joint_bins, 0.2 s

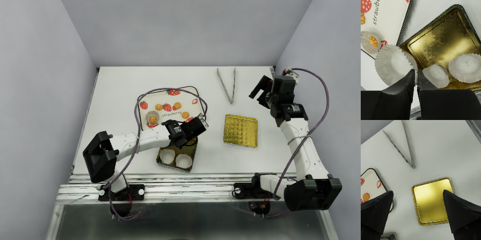R joints 0 66 66 -34 11 29, 345 -316 260, 81 -18 -55, -40 -87 -30, 83. L joints -62 92 70 -48 -27 -3, 216 55 125, 53 -6 -85, -70 -59 -39, 2. Camera -169 45 952, 50 -1 -86, -1 -100 0

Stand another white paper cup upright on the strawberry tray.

128 128 128 128 128 128 255 145 136 139 135 133 144 0
